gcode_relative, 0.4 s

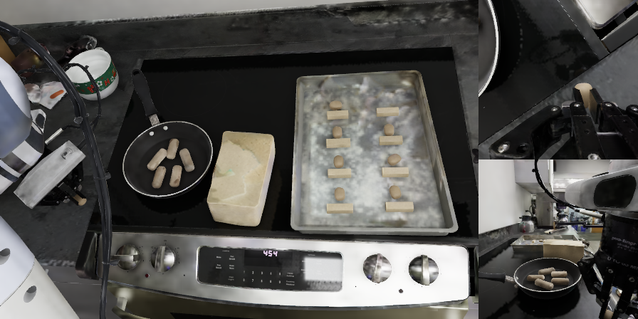R 467 358 53, 5 -14 -99, -79 60 -13, 14. Camera -4 -208 872, 56 22 -80, 14 -98 -17

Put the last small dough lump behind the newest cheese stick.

G91 G1 X44.0 Y-96.6 Z33.5 A1.3 B-1.8 C-6.0 S0.3
